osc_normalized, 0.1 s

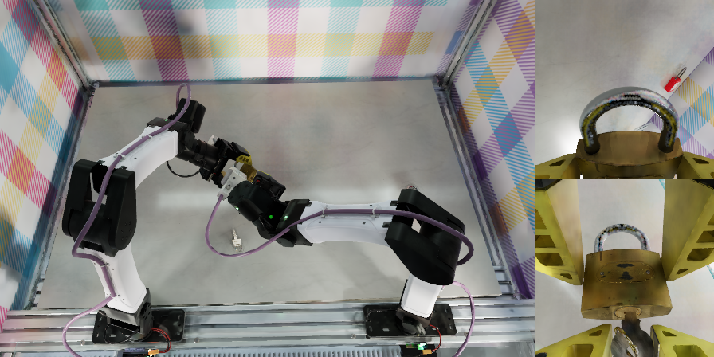R 302 39 134, 85 18 -50, 51 -53 68, 18. L 335 72 130, -3 -78 -63, 57 -53 63, 47. Camera -174 22 948, 51 -1 -86, -2 -100 0

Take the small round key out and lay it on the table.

[0.003, 0.005, 0.003, 0.029, -0.035, 0.007, 1.00, -0.002, -0.002, -0.001, -0.001, 0.006, 0.005, 0.96]
